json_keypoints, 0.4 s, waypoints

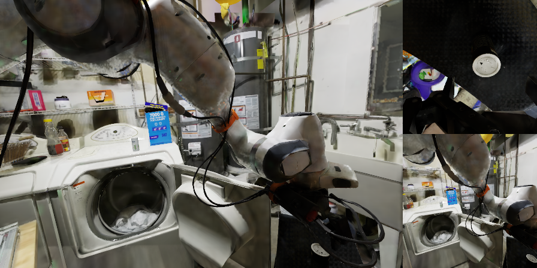R 667 -395 -106, 20 -13 -97, 50 87 -2, 83. Camera 185 -467 256, 68 71 -16, 71 -70 -7
{"arm": {"points": [643.5, -379.0, 10.1, 641.6, -439.5, -105.7, 692.9, -349.9, -107.2]}}

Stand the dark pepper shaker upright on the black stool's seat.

{"arm": {"points": [635.9, -372.5, 18.9, 632.1, -431.2, -97.7, 685.5, -342.7, -98.2]}}
